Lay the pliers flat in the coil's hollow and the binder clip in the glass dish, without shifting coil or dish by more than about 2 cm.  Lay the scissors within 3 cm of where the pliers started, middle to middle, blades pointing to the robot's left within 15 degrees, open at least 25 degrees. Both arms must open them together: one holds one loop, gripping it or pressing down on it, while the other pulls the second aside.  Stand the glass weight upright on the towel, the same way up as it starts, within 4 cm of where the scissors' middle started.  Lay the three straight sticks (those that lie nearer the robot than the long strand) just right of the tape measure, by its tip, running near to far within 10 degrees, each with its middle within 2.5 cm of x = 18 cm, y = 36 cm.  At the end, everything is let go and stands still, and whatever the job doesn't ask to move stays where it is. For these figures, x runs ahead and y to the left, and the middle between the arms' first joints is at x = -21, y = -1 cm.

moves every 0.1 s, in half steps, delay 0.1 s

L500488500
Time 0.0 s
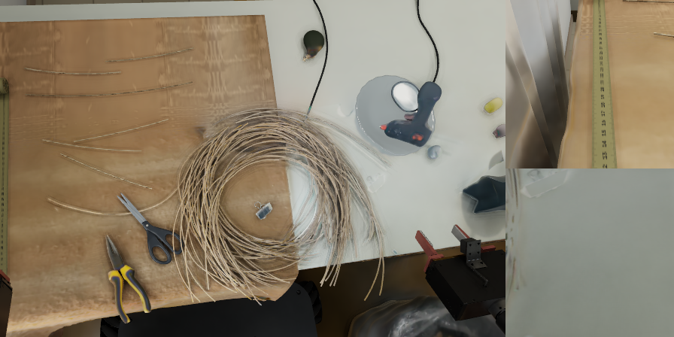C572 R610675275488564576599500516070e645652158 L408672267484538591599501516071e429660130

R502498502 L498474500
R502496502 L506472499486494496500
L517476494471486490500
L518476499473480492500
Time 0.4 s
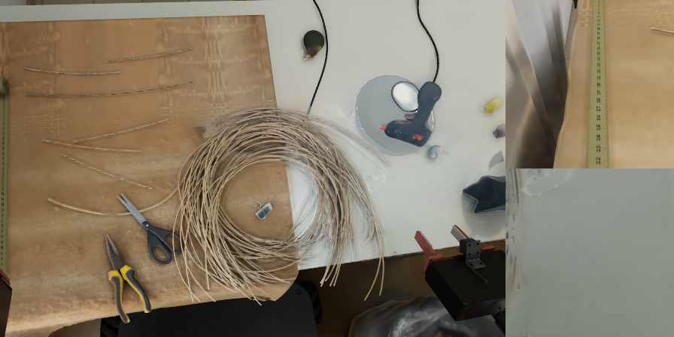C572 R610676275488565575599499516070e645652158 L411669266482550585598497522071e417659141

L504478499484494500500
L504474499484496498500e140288767
L491486493484496502500e269320714
L453486489490490513500e388380614
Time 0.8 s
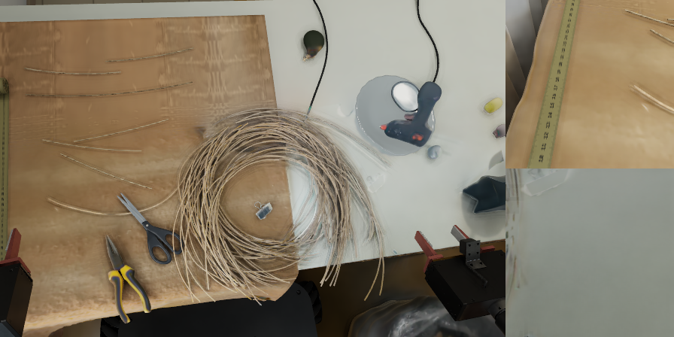C572 R610676275488565575599499516070e645652158 L416667265482561577596495527071e378649169

L475486502501498508500
L498496502
L498496502
L498496502
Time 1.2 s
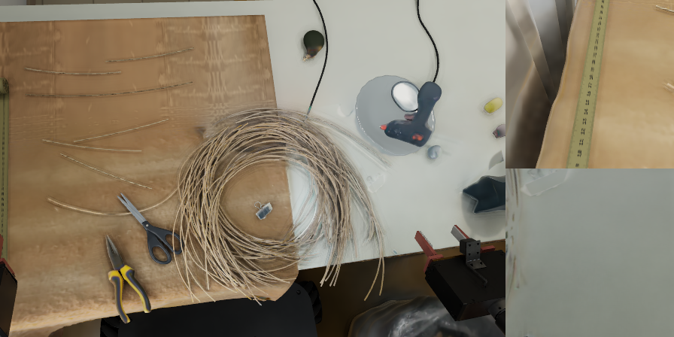C572 R610676275488565575599499516070e645652158 L413665265478561577596499528071e367638179

hold
hold
L502502500e506506501
L508508499498498500500e518522501
L516518498498496500500e534540503
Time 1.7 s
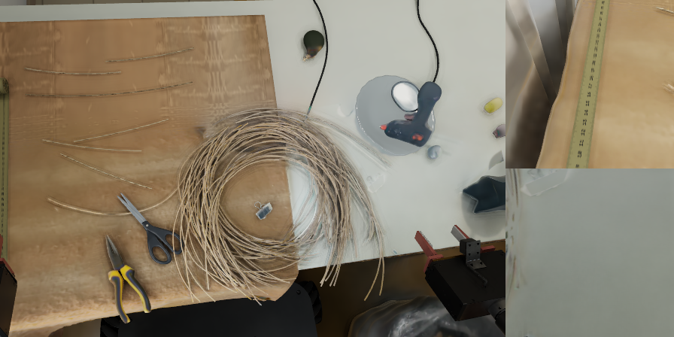C572 R610676275488565575599499516070e645652158 L413666265478561576596499529071e369641179

L525528498496494497500e549552499
L535536497494494497500e565564498
L543540494492492497500e581570496
L552542490491490495500e598572497
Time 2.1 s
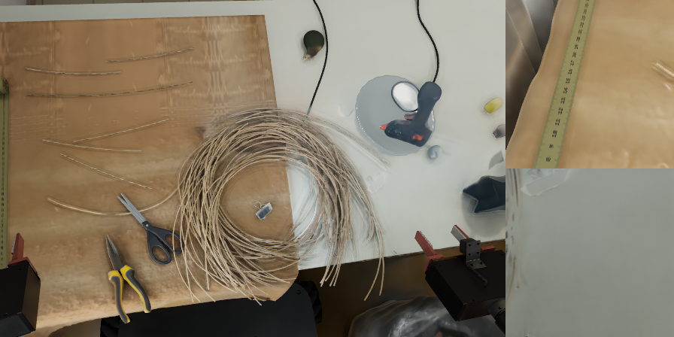C572 R610676275488565575599499516070e645652158 L421673265475564572594499533071e383653179

L563542485489490494500e610568495
L569540482485490494500e622562494
L576534479483490491500e630552494
L581530476481492491500e634538494
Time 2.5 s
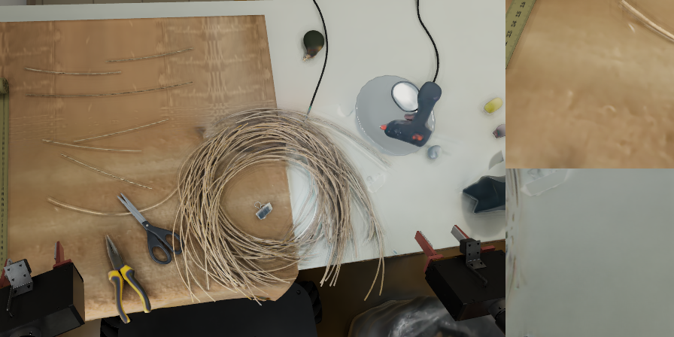C572 R610676275488565575599499516070e645652158 L435682261473573563592499540071e408665178

L583524474479494491500e634526494
L583516474479494489500e632512498
L581508474481494489500e624500499
L575500475481496491500e611492501
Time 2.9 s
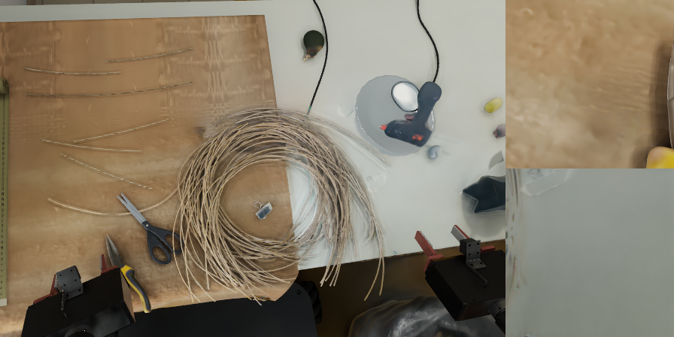C572 R610676275488565575599499516070e645652158 L451685256476582552590500543071e433669178

L566496478483498491500e596486505
L553494482485498492500e576484504
L538494488489498494500e556486504
L521496493494500497500e530492501
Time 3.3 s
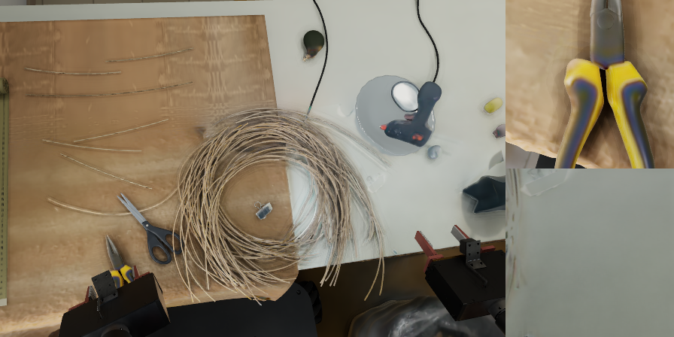C572 R610676275488565575599499516070e645652158 L465684252480590540590500545071e452667178

L507498497e510498500
hold
hold
hold
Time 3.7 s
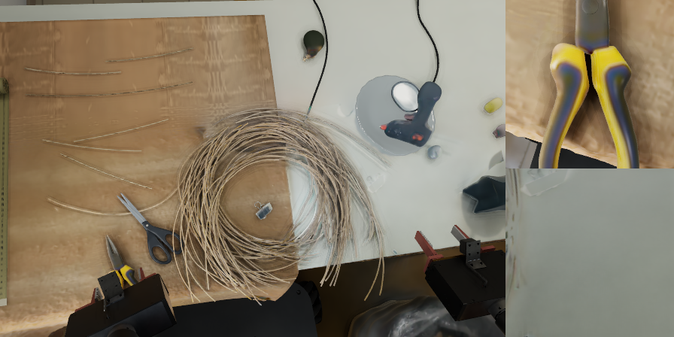C572 R610676275488565575599499516070e645653158 L465684251481590539590500544071e455666178

hold
R494502501e500502502
R477506505499498506500e496510514
R452508509496494514500e492520527
R427510513495490517500e485530542
R404510518493488521500e481534556
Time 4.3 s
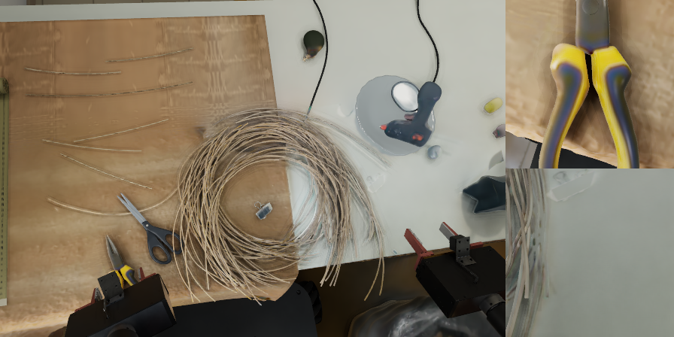C572 R601677277480565574598507521070e643656164 L465684251481590539590500544071e455666178

R386508517490484523500e479540572
R370502515492480523500e478536580
R359500509491476521500e474534591
R356496504489472517500e470530605
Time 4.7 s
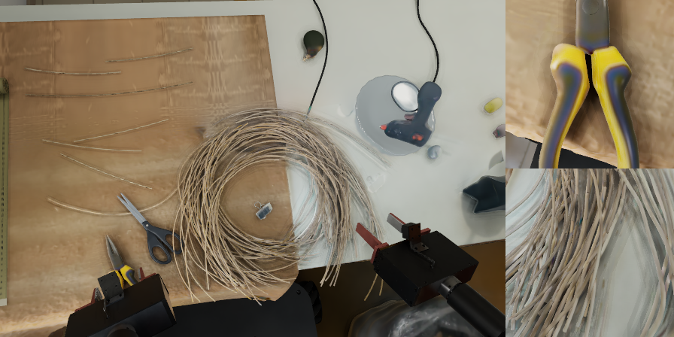C572 R573678280458565564591526533070e638664181 L465684251481590539590500544071e455666178

R357492498488468512500e468524615
R362494489489466506500e469514621
R375496485490468500500e471502623
R392500481491468493500e471490625
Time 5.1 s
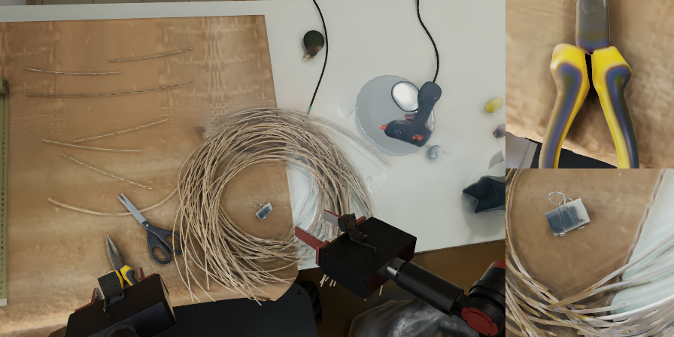C572 R543678277441567545579535551070e632666206 L465684251481590539590500544071e455666178

R412506483494470487500e471480623
R435510490495474481500e472470619
R458516500498478475500e472460615
R475518506500482472500e476452606
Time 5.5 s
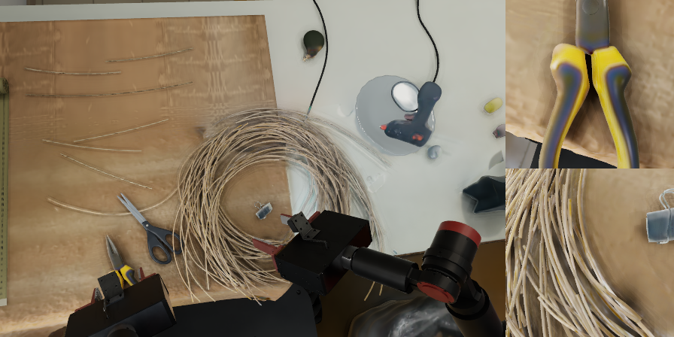C572 R528681274444577530571527565070e626661231 L465684251481590539590500544071e455666178

R493518517503488470500e477446596
R506514527505492470500e481444584
R516512531504494472500e485446573
R520508531506498477500e489452557
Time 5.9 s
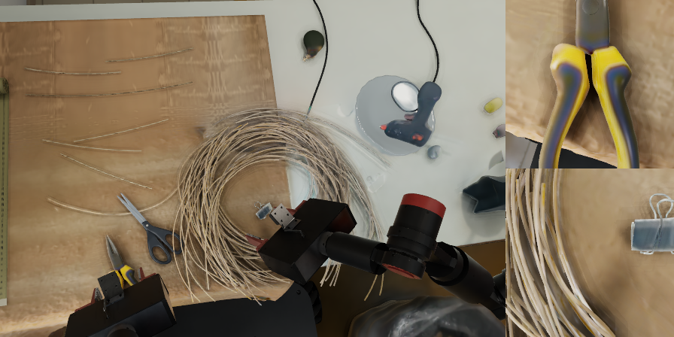C572 R529685279461588528571509570070e622650249 L465684251481590539590500544071e455666178

R520504529505500481500e491460545
R516500525504500484500e493468531
R510500516503500492500e495482517
R503500505e499494506
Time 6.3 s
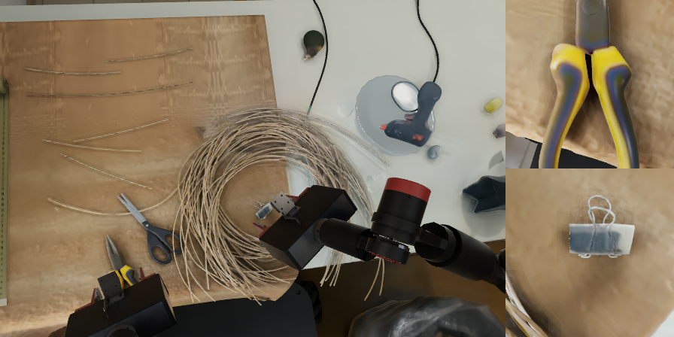C572 R532685284470590531571499570070e620643257 L465684251481590539590500544071e455666178

hold
hold
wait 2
R497506504500500500480 L499510504500500500491
R495512507500500500480 L497518508500502500491
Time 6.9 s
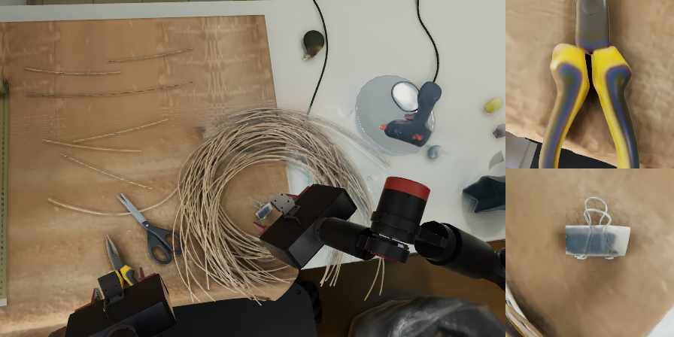C572 R532686284471591531571499570061e620644257 L465685251481590539590500544066e455666178

R495512507500500500489e485524478 L497516510
R495512507e482528473 L497514508e517496478
R493512503 L499514506e522496473
R493508503 L499514504500502498500
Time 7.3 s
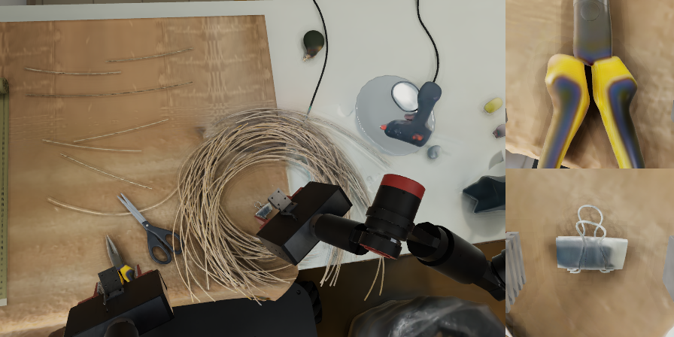C572 R531688286471591531571499570051e618647254 L465688253481590539590500544062e455666175

R495508505 L497512506
R497508506e490512488 L497510506
R497506504e488514486 L499508506e518494487
R498508500 L500508502e523494483
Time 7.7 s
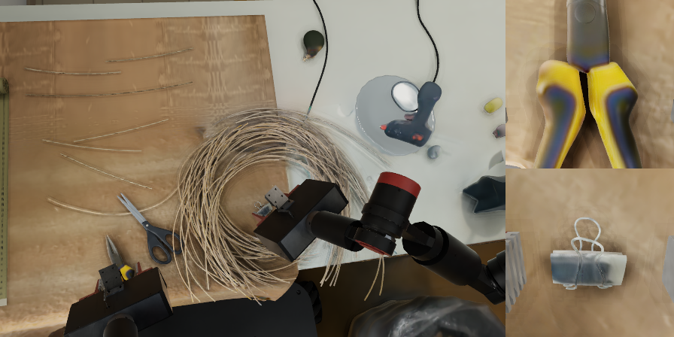C572 R530690287470590531571499570051e617648253 L464690255482590540591500542062e456666173

R498508500 L500508498
R500508500 L500508500
R500506500 L500506500
R500506500 L500506500e516494488
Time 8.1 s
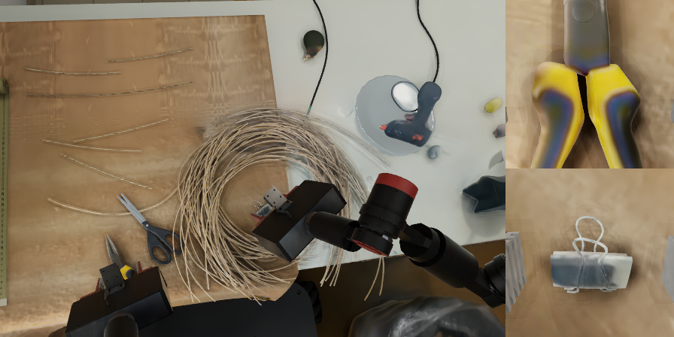C572 R530691287470590531571499570051e617649251 L464692255482590540591499542062e458666171

R500506500e494510489 L500506500e518494487
R500506500e494510489 L500506500
R498506500 L500506500
R500504500 L500504500
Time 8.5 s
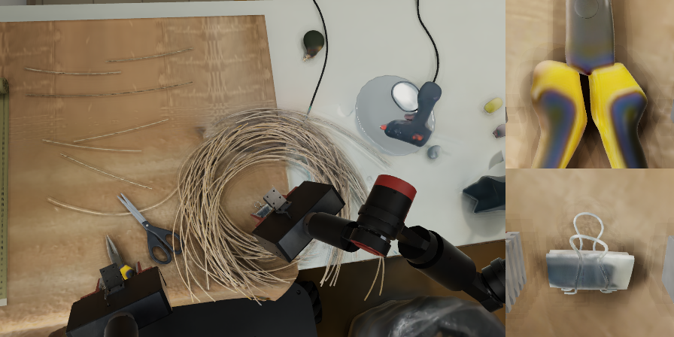C572 R530693287471590531571499570051e616650250 L464693255482590540591499542062e460665169

R500504500 L500504500
R500506500 L500506500e516494488
R500506500 L500506500e518494487
R500506500 L502506498
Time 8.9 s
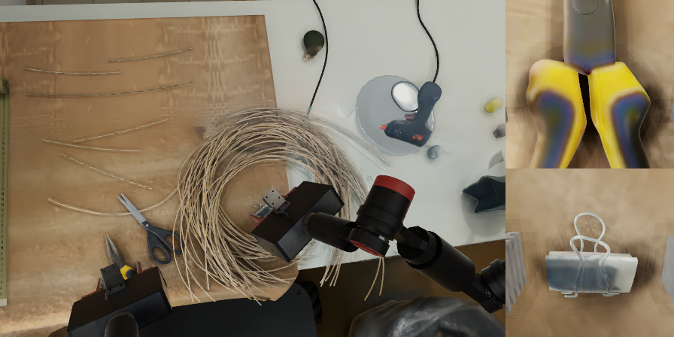C572 R530694287470590531571499570051e617651250 L464694255482590540591499542062e461665168

R500506500 L500506500
hold
hold
hold
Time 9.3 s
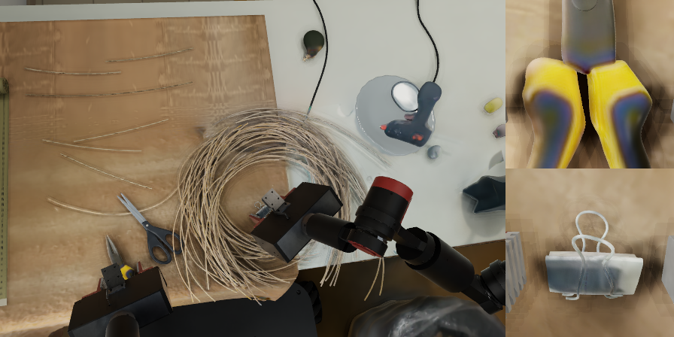C572 R530694287470590531571499570051e617651249 L464695255482590540591499542062e461664167

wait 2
R500500500500500500460 L500500500500500500460
R500500500500500500460 L500500500500500500460
R500500500500500500460 L500500500500500500460
R500500500500500500468 L500500500500500500460
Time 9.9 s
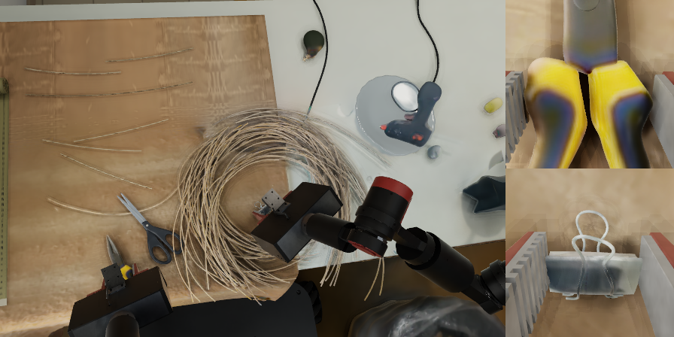C572 R530694287470590531571499570033e617651249 L464695255482590540591500542046e461664167

R500500500500500500468 L500500500500500500460
R500500500500500500468 L500500500500500500460
R500484500 L500470500
R500466500 L500440500
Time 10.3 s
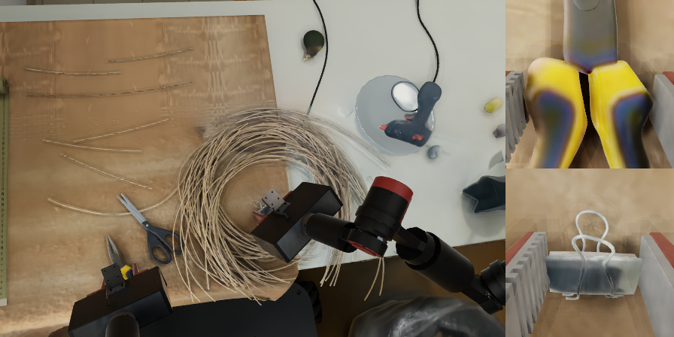C572 R530694287471591531571499570033e616651250 L464694254482590539591500542046e462664168

R500468500 L502442502500516500490
R498472500 L502452500500534500490
R498474500 L502454500500538500490
R500474500 L500454502500536500490
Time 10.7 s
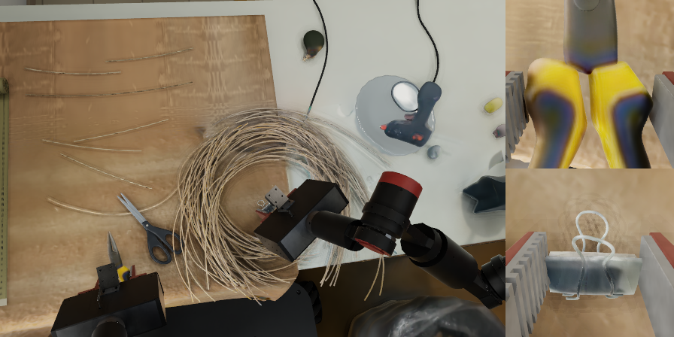C572 R530688287471591530571499570033e615649252 L465681254490590542597500523046e462664175

R500474500 L500454502502536500490
R500474500e482500497 L502454502502538500490e504492539
R500486500e485504494 L502474502500520500490e511492522
L502492502
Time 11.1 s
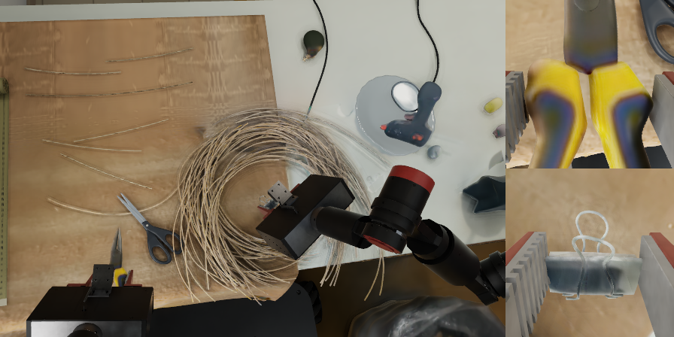C572 R530682288471590531572499570033e613648253 L465673254500590544600500499046e461664181

hold
hold
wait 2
R509500520500504500490e502498502
R538500572500514500490e513492508
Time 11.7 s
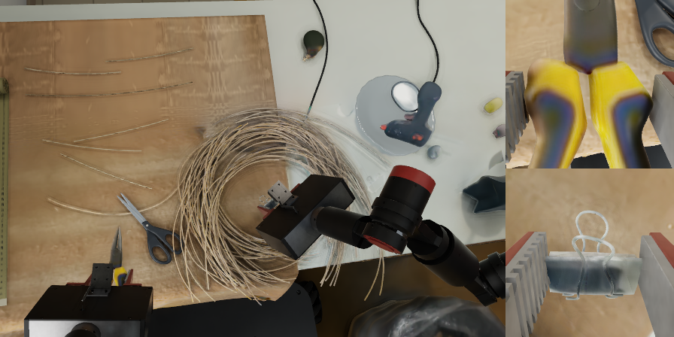C572 R531682288471591531572499570033e614647253 L465673254500590543600500500046e462663182

R577502631500526498490e528486514
R623504673502536498490e542482517
R663504689502542500490e552480516
R693506679500544500490e554476516
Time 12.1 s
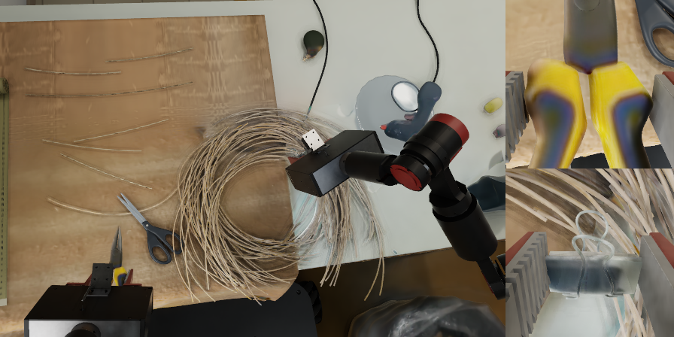C572 R556684323480591537587498550033e621645255 L465673254500590543600500500046e462663182

R704508650500540500490e554474514
R691510612500534502490e549478510
R655508574498528502490e538482506
R595506539498516500490e522488503
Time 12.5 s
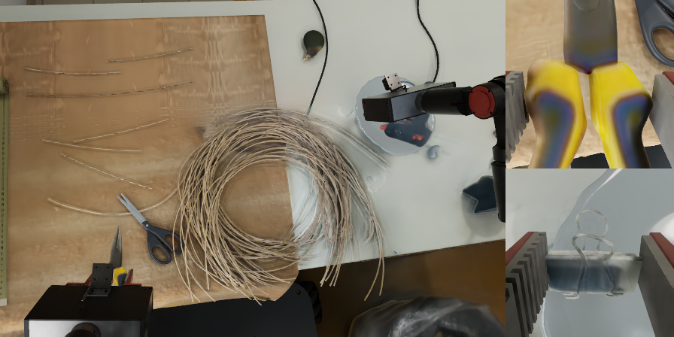C572 R596686349491591540597499525033e631640258 L465673254500590543600500500046e462663182

R534502513e510496500
R506500501
hold
hold
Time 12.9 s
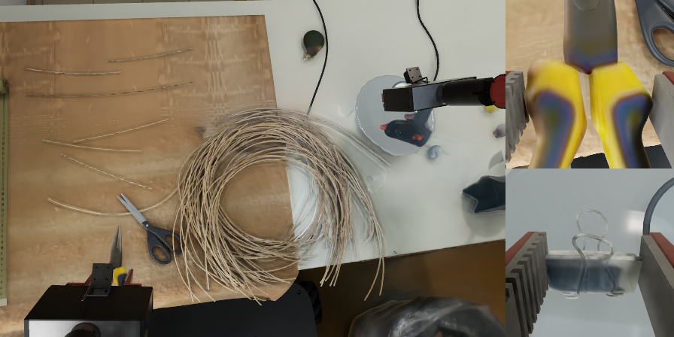C572 R600686351491591541597499524033e633639258 L465673254500590543600500500046e462663183

hold
L505500505502504500490e498500502
L521496519504512503490e497500510
L542492541505522505490e498496526
L564488558509534507490e494494538
L583488567511542510490e493492545
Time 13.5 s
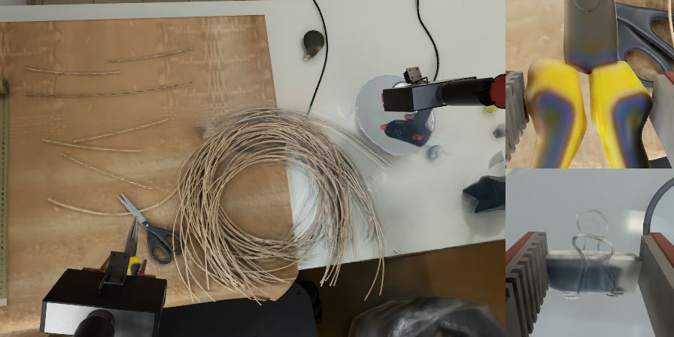C572 R600686351491591541597499524033e633639258 L474671262504588547598504483046e461662188

L598492572510548512490e492486555
L609496569510552512490e491482561
L616504564506554511490e490478567
L617512556502556510490e489472571
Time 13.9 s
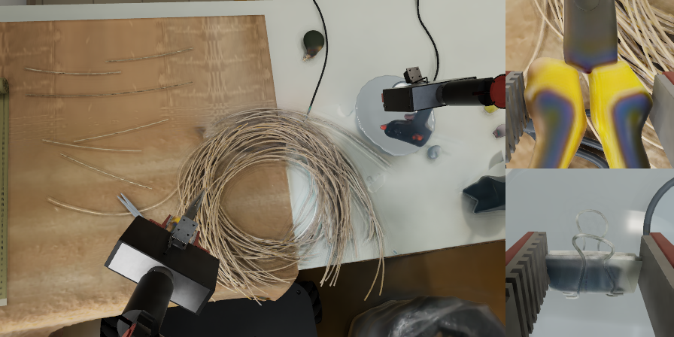C572 R600686351491591541597499524033e633639258 L498672277516586548583515446046e459658200

L612518547501554508490e489466571
L601526540497550506490e489462569
L588530532493546505490e489458569
L577530526491540503490e490454565
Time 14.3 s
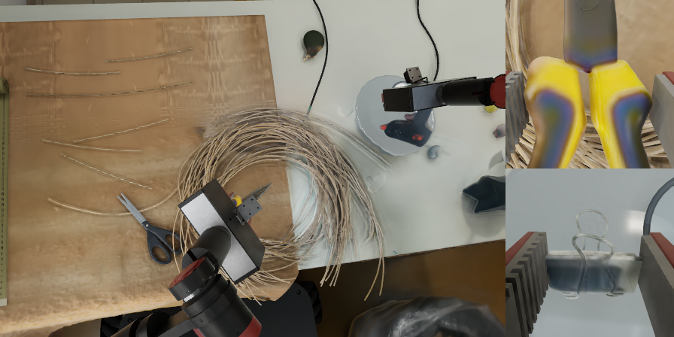C572 R600686351491591541597499524033e633639258 L520678285528588537555517418046e457650215

L561528521490532498490e491452559
L548524519488526496490e492452555
L537518520488520496490e494450550
L527510520488514496490e498452542
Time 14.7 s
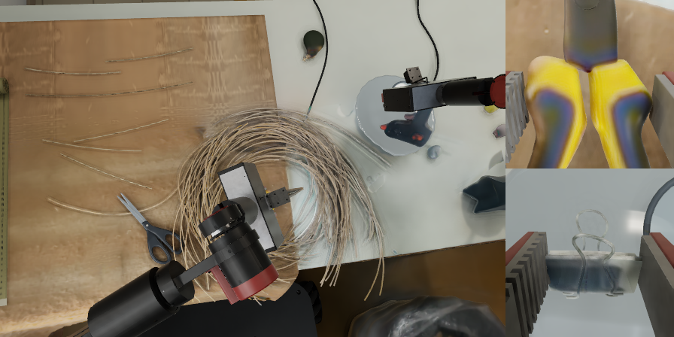C572 R600686351491591541597499524033e633639258 L532684289536591522537508407046e455641227

L519506519491510495490e497460534
L514502516493506495490e494468525
L508500511495502495490e497476520
L505498507e497488510
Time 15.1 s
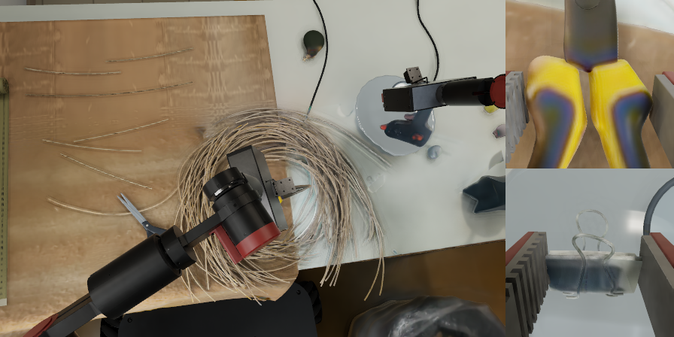C572 R600686351491591541597499524033e633639258 L535685292540590514532501405046e455634233

Le499494504
hold
hold
hold
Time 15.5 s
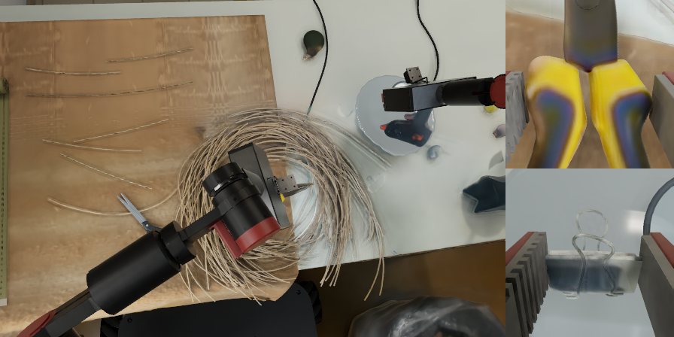C572 R600686351491591541597499524033e633639258 L535685292541590514532500405046e455632234

hold
R496506499 L500506500
R496512499 L500514500
R496514497 L500516500
R496514497 L498514500
R498512498 L500512500
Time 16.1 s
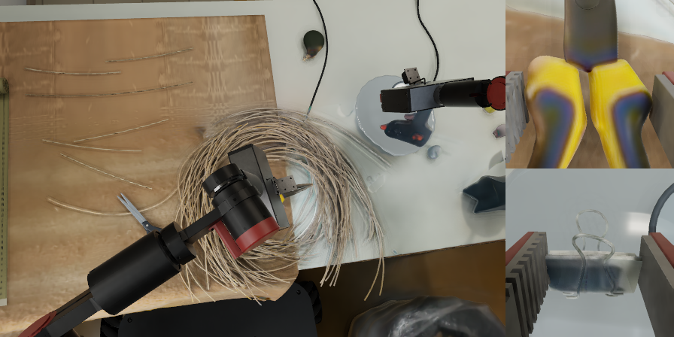C572 R599688351491591541597499524033e632640258 L535688293541590514532500405046e455633233

R498510498 L500512500e511506492
R498508500 L500508500e512506490
R498506500e487510494 L500506498
R498506500e485510494 L500508500
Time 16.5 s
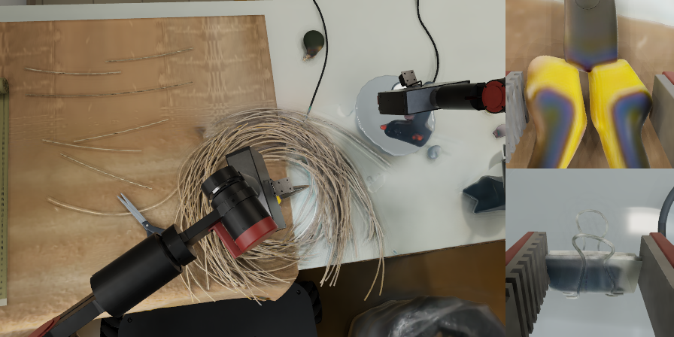C572 R599689351491591542597499524033e632641257 L535690293541590514532500405046e455635232

R496508497 L500508500
R496506497 L500506500
R498506500 L500506500
R500506500 L500506500
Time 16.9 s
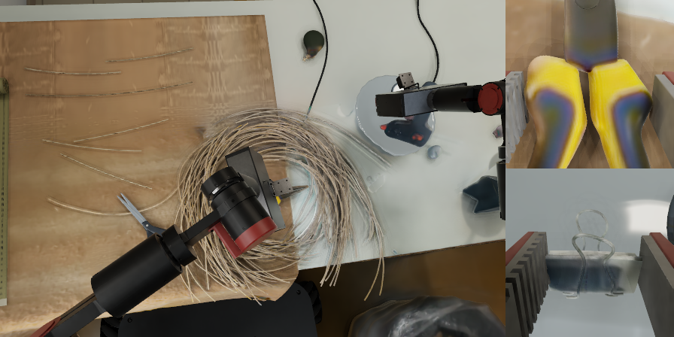C572 R599691350491591541597499524033e630642256 L535691293541590514532500405046e455635232

R500504500 L500506500
R498504500 L500504500
R498506500 L500506500
R498506500 L500506500
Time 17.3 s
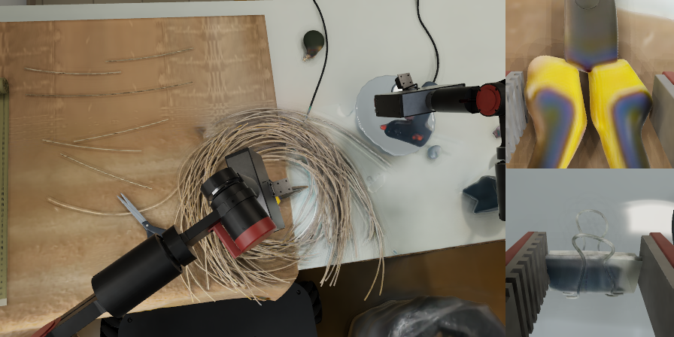C572 R598692350491591541597499524033e630642256 L535692293541590514532500405046e456635231

R498506498 L502506500
R498504498 L500506500
R498504500 L500504500
R500506500e489508494 L500506500
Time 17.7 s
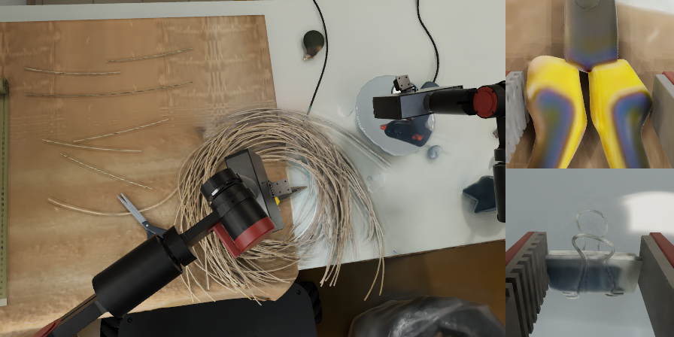C572 R598693350491591541597499524033e630643255 L535694293541590514532500405046e456635231

Re489508494
hold
hold
hold
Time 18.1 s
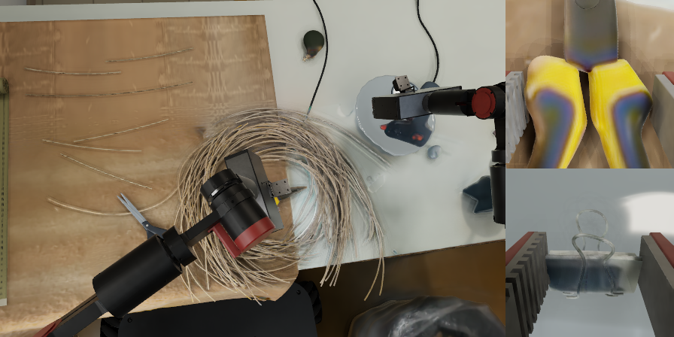C572 R598693350491591541597499523033e628644255 L535694293541590514532500405046e456636231

hold
R500500500500500500514 L500500500498500500514
R498500500500500500511 L500500500498500500511
R500500500500500500507 L502498500500500500508
hold
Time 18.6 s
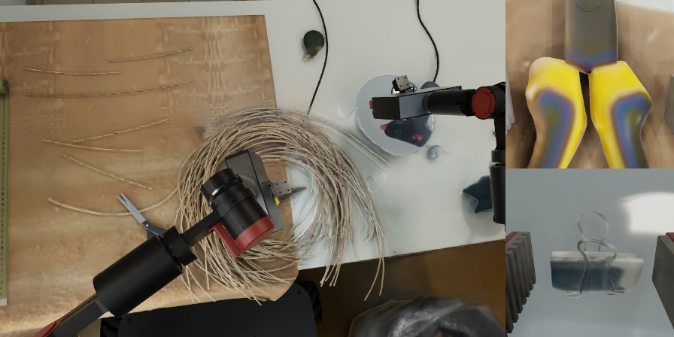C572 R598693350491591541597499524043e628643255 L535694293541590514532500405057e456635232

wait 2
R500464500 L500456500
R500430500 L500412500
R525418482498484500500 L469408516503490492500
R551422457496468499500 L437420529506480485500
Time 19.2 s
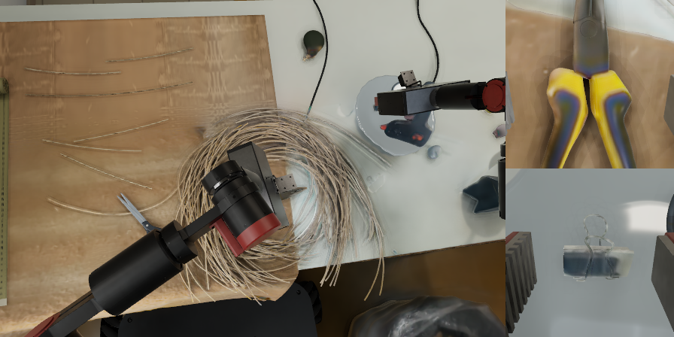C572 R599683347489591539596499530043e632640257 L534678294544588516534500406057e454633233

R564424453494466497500 L455436519503486492500
R564424453494464497500 L489440504
R534454475498480500500 L502464500
R509490495 L502492500
